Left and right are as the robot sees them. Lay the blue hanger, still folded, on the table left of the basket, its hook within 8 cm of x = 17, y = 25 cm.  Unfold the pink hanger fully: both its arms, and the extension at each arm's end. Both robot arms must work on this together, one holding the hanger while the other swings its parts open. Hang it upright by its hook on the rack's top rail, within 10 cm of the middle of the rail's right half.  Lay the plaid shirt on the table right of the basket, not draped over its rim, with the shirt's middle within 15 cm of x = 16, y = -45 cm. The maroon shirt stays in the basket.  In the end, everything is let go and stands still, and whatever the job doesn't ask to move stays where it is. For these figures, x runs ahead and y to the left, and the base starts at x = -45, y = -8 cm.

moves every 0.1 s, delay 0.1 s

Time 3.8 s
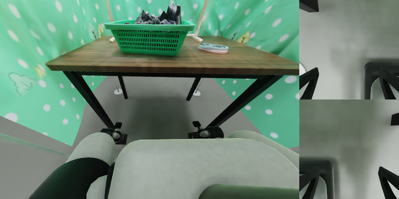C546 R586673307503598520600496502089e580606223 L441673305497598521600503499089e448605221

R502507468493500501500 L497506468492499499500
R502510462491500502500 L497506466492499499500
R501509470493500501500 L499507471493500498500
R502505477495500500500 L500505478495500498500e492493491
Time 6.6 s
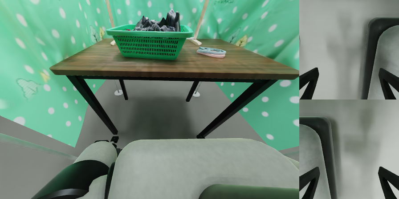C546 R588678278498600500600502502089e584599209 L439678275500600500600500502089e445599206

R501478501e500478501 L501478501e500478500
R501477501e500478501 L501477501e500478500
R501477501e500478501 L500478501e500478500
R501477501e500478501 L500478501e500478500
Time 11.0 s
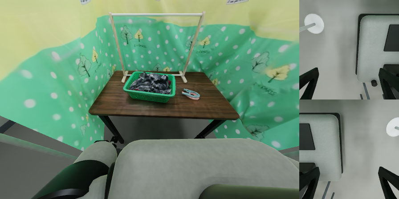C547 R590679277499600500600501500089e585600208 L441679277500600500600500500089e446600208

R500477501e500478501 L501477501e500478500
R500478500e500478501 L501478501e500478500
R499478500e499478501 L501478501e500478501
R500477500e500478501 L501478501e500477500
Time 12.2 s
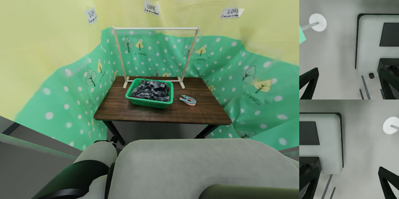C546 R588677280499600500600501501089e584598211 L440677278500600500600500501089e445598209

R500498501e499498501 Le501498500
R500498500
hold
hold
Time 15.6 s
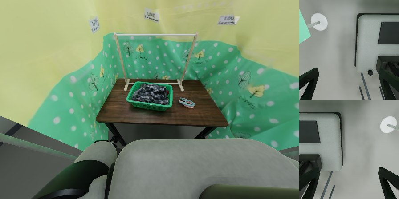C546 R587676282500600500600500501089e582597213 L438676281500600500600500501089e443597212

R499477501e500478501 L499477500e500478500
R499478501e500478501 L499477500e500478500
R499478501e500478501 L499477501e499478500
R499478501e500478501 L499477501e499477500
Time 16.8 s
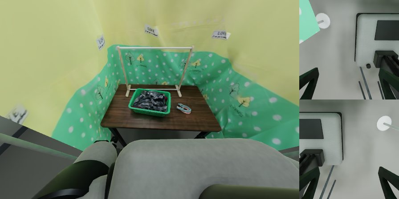C546 R588680283500600500600500502089e584602214 L439680280500600500600500502089e445602211

R498480501e500480501 L499479500e500480500
R498487501e500487501 L498486500e500487500
R498494500e499493501 L496493500e500492500
R499499499e499495501 L496498498e501494500
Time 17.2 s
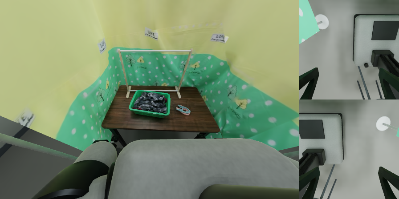C546 R587673281500600501600500501089e582596211 L439674280502600501600498501089e443596210

Re499495501 L495498498e501494500
Re499495502 L496498498e501495500
L496498498
R499498500 L498498498
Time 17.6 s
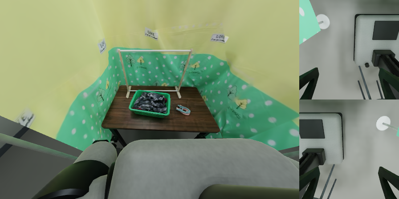C546 R587674281500600501600500501089e582596211 L439674280501600501600499501089e443596210

R498499500 L498498499
R499499500
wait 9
B505499500
B509497500
B514495500
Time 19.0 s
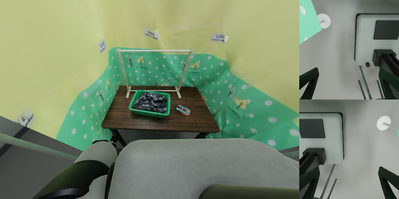C546 R587674281499600500600501501089e583596211 L438674280500600500600500501089e443596210

B517494500
B518493500
B518493500
B517493500
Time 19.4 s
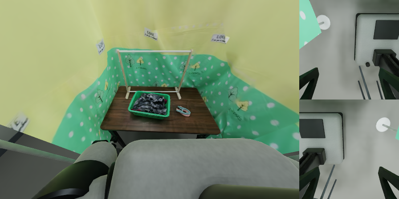C547 R588677278499600500600501501089e584599208 L439677276500600500600500501089e444599206

B517493500
B517493500
B517493500
B518493500
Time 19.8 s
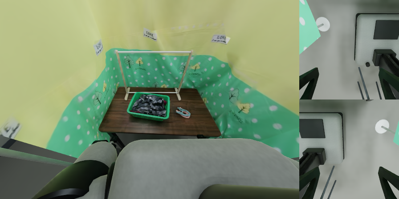C547 R596675283499600500600501503089e593598213 L447676277500600500600500504089e454598208

B518493500
B518493500
B518493500
B517493500
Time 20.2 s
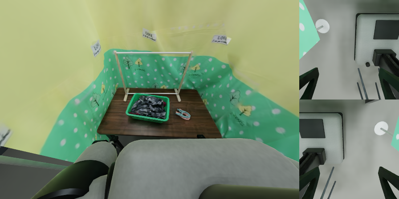C546 R589676281499600500600501501089e584599212 L440677280500600500600500501089e445599210

B517493500
B517493500
B517493500
B518493500
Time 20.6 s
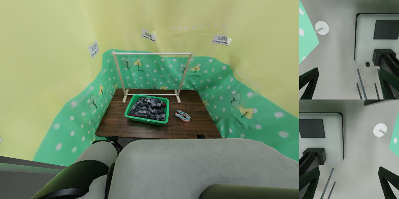C546 R588675279499600500600501500089e583598209 L439675279500600500600500500089e443598209

B518493500
B513495500
B508496500
hold
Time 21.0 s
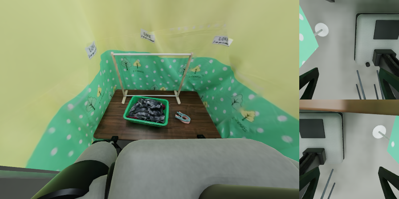C546 R588671285499600500600501501089e584593215 L440671283500600500600500502089e445593213

hold
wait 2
R497484517507500500500 L495486520506500500500
R494469535513499500500 L490474540511500500500
R492461545517498500500 L487466553515500500500
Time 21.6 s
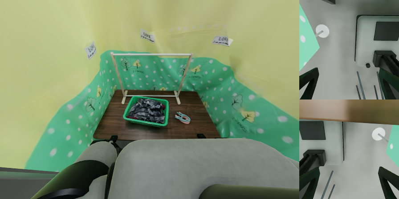C547 R593671281499600505600501502089e590597208 L443672279499600504600501502089e450597207

R493462545517498501500 L490466554515500498500
R496462546515495501500 L490467553515499498500
R500463546512491499500 L491466553515500499500
R503465549510487500500 L493464554515500499500
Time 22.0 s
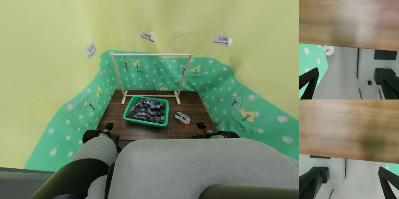C547 R590657299495596526600503507089e596595212 L437660299498597522600502503089e447598214

R505466548508484500500 L496464553515501498500
R506473540505484500500 L500467546512501498500e491499522
R505480531503486500500 L503471536509501498500
R505484525502488500500 L501475531508501500500
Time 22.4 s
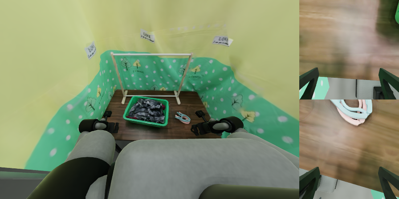C547 R590646315488593534596502527089e610587224 L436647317500592539600499502089e444599223

R504488517501492500500 L501483522506501500500
R504489518502491499500 L504482522505501500500
R503490522502489500500 L508479525505502500500
R504488526502488499500e522466529 L509473530507502500500
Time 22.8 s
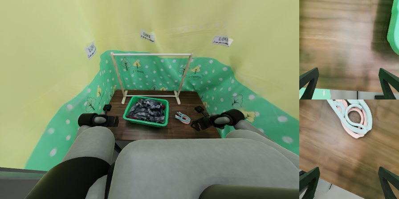C547 R591642323482593533592504540089e618579231 L436639327500589547600500501089e443599228

R503491518501492499500e516473522 L506481520504501499500
R501492517500491500500 L508483519504501499500
R497494519501489501500 L510479523505502499500
R501492525502487499500 L511474528506503499500
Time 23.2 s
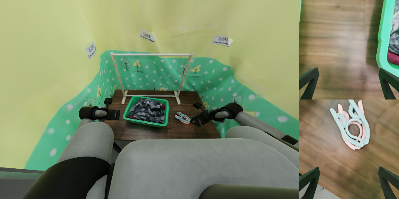C547 R590640330476592531585504552089e624569241 L439631336501585553600500499089e443600235

R503491520502491498500 L506481519504501500500
R502492520502492499500 L507483519503501500500
R498495523502489500500 L509480522504502499500
R498494527502488500500 L510473528506502499500
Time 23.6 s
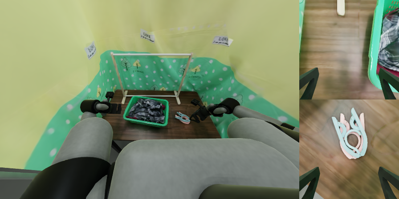C547 R589640336472592528577504564089e626562249 L441624344502582558600500496089e442599242

R499488525504492500500 L506480520504501500500
R495490527504491501500 L504493509
R493498525502488501500
R492498526502488501500
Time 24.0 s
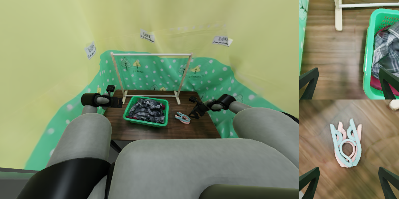C547 R588639345468591526567503574089e625562255 L443617351504579562600500495089e442598248

R495493519503493500500
R496494515502495500500 L502501499
R496498512501494500500
R495498513501494501500
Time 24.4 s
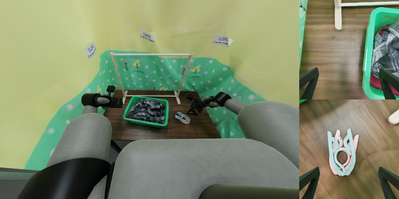C547 R586639351465591524559501581089e622564260 L443618351504579561600499495089e442599248

R496497512501494501500
R497497510501495500500
R497498509501496500500
R496498509501496500500
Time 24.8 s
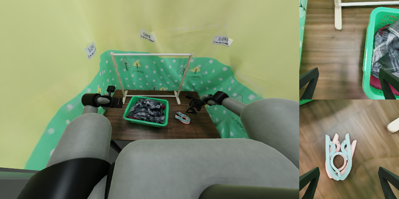C547 R585639355463590522553501585089e621565263 L443618351504579561600499495089e442599249

R497498508501495500500
R498498506500496500500
R500498504
R499498502
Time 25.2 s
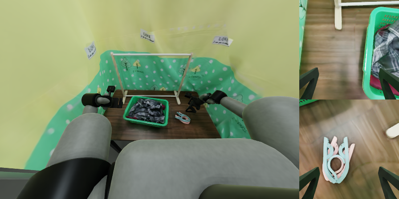C547 R584639357461590521549501587089e620566265 L443618351504579561600499495089e442599249

hold
hold
hold
hold
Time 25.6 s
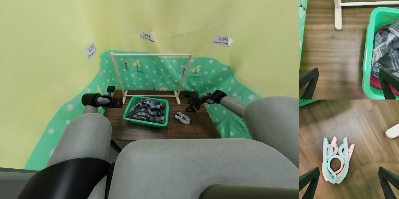C547 R584639358461590521549501587089e619566265 L443618351504579561600499495089e442599249

hold
hold
R498513494497500494500
R496526488493500488500
R494518491495500492500
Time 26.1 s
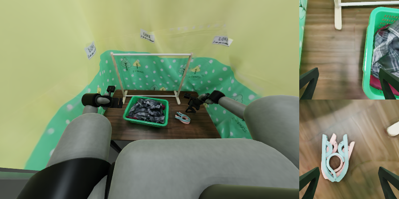C547 R584642356468593518548500587089e618566266 L444618351504579561600499495089e442599249

R496513495496500493500
R501513497497501490500
R497517493495501491500
R494510495497500496500
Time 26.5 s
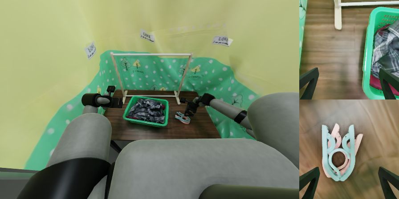C547 R583650352480597511549500587089e615569270 L444618351504579561600499495089e442599249

R499506498498501496500
R502505499498501495500
R499508496497500496500
R497508495498500497500
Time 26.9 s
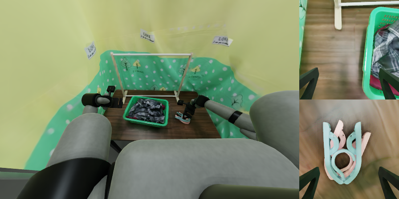C547 R582655351486599507549500587089e612570272 L444618351504579561600499495089e442599249

R500505497499501496500
R500504499499501496500
R500505499498500497500
R500505498498500497500
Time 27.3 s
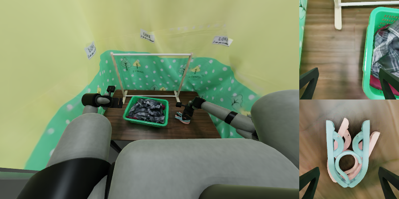C547 R582658349491599505549501587089e611572273 L444618351504579561600499495089e442599249

R500502499
hold
R501498501
R502498500
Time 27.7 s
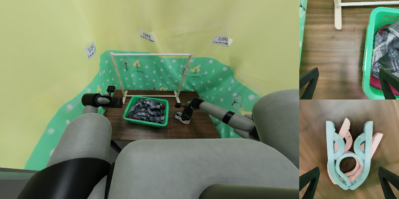C547 R581659349493600503548501588089e609572274 L444618351504579561600499495089e442599248

R502499499
R501498499
R501498500
hold
